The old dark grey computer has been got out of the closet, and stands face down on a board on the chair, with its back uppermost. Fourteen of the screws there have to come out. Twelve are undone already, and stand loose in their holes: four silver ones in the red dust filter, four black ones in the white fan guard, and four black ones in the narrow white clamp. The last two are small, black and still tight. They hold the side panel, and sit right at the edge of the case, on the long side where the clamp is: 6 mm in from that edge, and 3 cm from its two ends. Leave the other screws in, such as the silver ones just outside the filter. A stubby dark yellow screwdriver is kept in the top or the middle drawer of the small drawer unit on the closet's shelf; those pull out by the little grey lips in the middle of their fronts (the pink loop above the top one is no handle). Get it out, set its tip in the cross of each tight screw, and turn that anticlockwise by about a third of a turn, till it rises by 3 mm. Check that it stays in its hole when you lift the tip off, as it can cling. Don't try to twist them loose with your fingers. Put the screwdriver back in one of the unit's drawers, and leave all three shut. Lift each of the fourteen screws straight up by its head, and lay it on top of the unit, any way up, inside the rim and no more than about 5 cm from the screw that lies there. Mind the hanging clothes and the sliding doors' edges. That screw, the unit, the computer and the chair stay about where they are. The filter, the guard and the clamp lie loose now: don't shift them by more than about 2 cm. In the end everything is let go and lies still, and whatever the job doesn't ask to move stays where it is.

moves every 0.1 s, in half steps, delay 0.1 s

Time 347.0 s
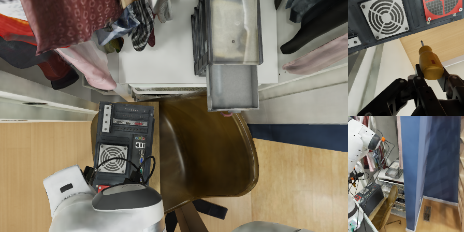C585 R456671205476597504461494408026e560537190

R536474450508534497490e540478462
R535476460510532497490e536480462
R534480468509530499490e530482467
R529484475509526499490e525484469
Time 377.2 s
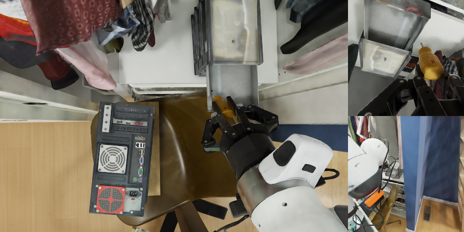C585 R537623258487575565405509472026e606545124

R580454509515542517490e479488443
R572458508514536514490e481488450
R563462509513532511490e482488459
R554466510512526507490e482490468
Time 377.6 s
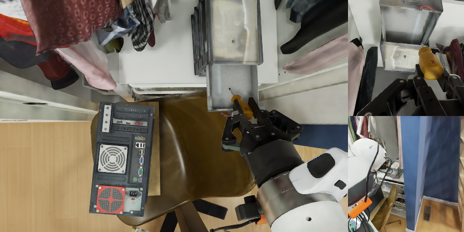C585 R544620258492572569401501487026e605545118

R543470510511520504490e486490475
R534472511510516502490e489492483
R532476512509512499490
R529476513507510498490
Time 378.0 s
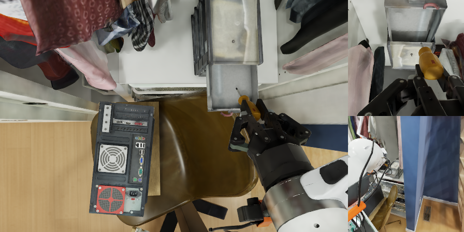C585 R546619257494571570400499492026e604544115

R529478513507510498490
R529478513507510498490
R527480513507510498490
R521486512505506498490
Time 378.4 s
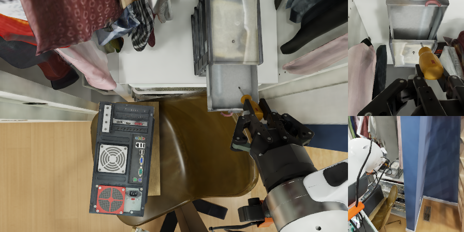C585 R548617258496569572400499495026e603544114

R514490509
R507494509
R502496507
R499500504
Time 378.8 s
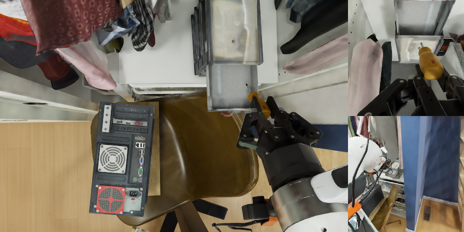C585 R550616259498568573400500497026e602543114

R497500503
R495500502
R495500502
R495500502
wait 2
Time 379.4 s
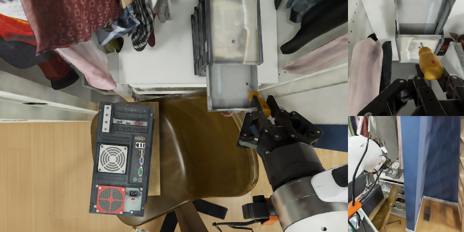C585 R550616259497568573400500496026e602543114

hold
hold
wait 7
R502530511
R501556526
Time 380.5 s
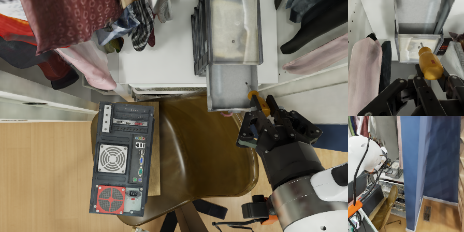C585 R550616259497568573400500496026e603544116

R498576540
R493560536
R493554540
R496550544
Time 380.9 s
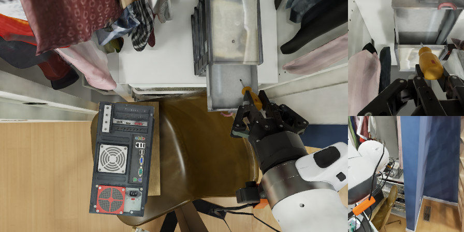C585 R549627264496568573400499495026e607546124

R499552547
R498556549
R497552548
R494548545
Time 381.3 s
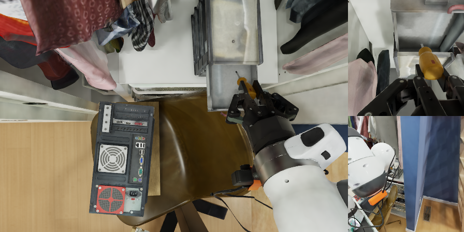C585 R550635270497569573400500495026e609549134

R493542536
R492538527497502501490
R492538505487504501490
R492538488474504501490
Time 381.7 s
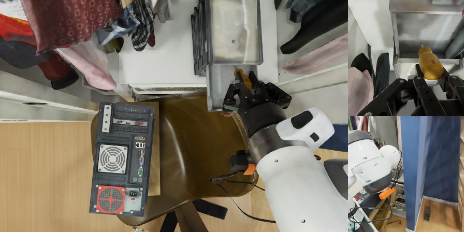C585 R550640275497569572400500495026e610551141

R492540476464502499490
R493548463456500496490
R491556456451500494490
R490564449449500493490
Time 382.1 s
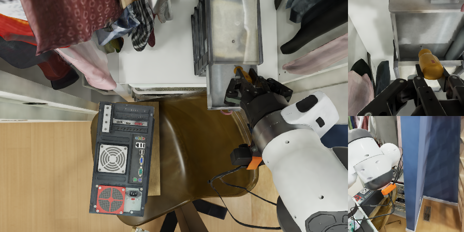C585 R551640276495578563400497497027e609549144

R489570444448498491490
R490574443446498490490
R494572444448496491490
R495568447452496492490
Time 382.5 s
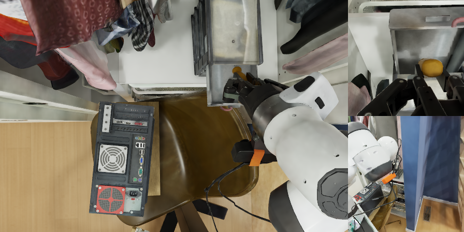C585 R550645274497588547400497498027e605545149

R496562449455496494490
R496562449459496495490
R496560449459494495490
R495560451459494495490
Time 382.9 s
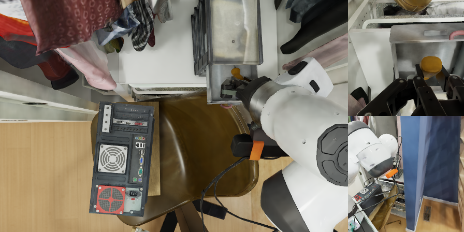C585 R550648272498594534400499499027e604545153

R496556454465494497490
R496550455471494497490
R495544457477494500490
R496540455481494499490
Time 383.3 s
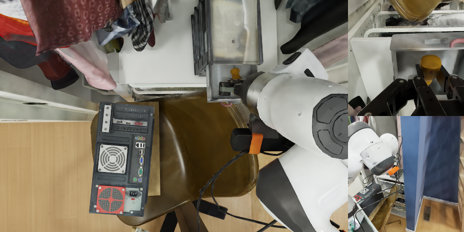C585 R550650272500596527400500499027e603545157

R496538455481494499490
R496538455481494499490
R494534461485496501490
R492524471489496500490
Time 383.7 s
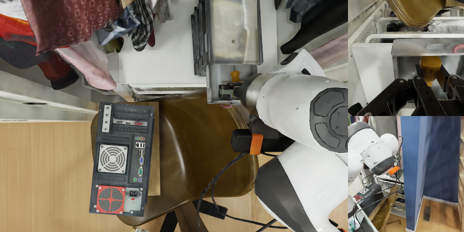C585 R551653269500598521400501498027e603546157

R490514481495498502490
R490506488
R491504490
R491504490
